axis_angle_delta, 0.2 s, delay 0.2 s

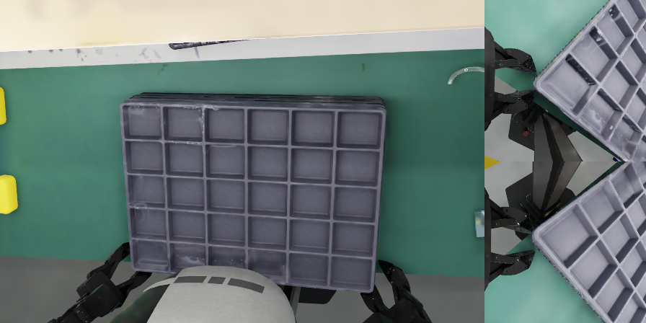R -48 -254 19, 30 32 -90, 73 -68 0, 34. L -26 245 18, 27 -36 -89, -80 -60 1, 34. Camera 453 -205 989, -26 21 -94, -6 -98 -20

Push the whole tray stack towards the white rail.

right position: 3.2 0.4 -0.1; rotation: 0.29 0.02 0.96 1.0; gripper: 3.3
left position: 2.3 -0.3 0.1; rotation: 0.20 -0.44 0.87 0.8; gripper: 3.3
